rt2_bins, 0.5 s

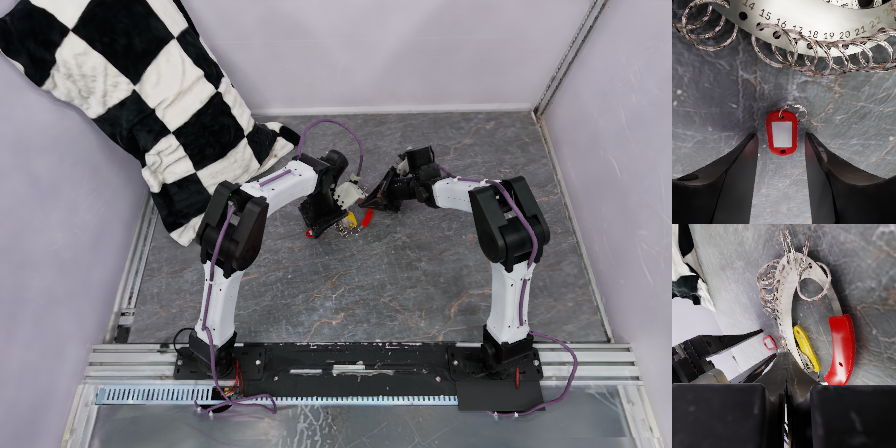R 400 -28 42, 31 75 -59, -25 -53 -81, 0. L 339 102 14, 5 -8 -100, -87 -49 0, 33. Camera -167 14 956, 48 3 -88, 1 -100 -3

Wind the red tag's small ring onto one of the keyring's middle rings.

0 128 128 128 128 128 128 255 128 128 128 128 128 128 155
